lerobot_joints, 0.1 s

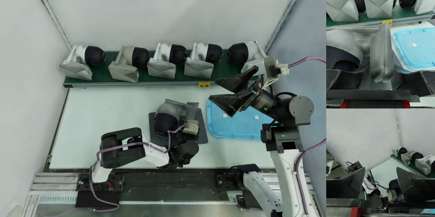R joints 4 43 58 11 -56 42, 177 -137 464, 43 87 25, 88 -35 -32, 86. L joints -78 116 52 49 -64 -14, 238 -91 90, 97 -22 -12, -22 -98 0, 42. Camera -175 8 951, 51 2 -86, 1 -100 -2
{"right_j1.pos": 3.5, "right_j2.pos": 42.6, "right_j3.pos": 57.9, "right_j4.pos": 11.2, "right_j5.pos": -56.2, "right_j6.pos": 42.3, "right_grip.pos": 100, "left_j1.pos": -77.8, "left_j2.pos": 116.4, "left_j3.pos": 52.0, "left_j4.pos": 48.6, "left_j5.pos": -64.0, "left_j6.pos": -13.8, "left_grip.pos": 49}

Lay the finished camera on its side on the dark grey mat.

{"right_j1.pos": 3.5, "right_j2.pos": 42.6, "right_j3.pos": 57.9, "right_j4.pos": 11.2, "right_j5.pos": -56.2, "right_j6.pos": 42.3, "right_grip.pos": 100, "left_j1.pos": -77.7, "left_j2.pos": 119.8, "left_j3.pos": 51.4, "left_j4.pos": 51.8, "left_j5.pos": -64.6, "left_j6.pos": -15.5, "left_grip.pos": 0}
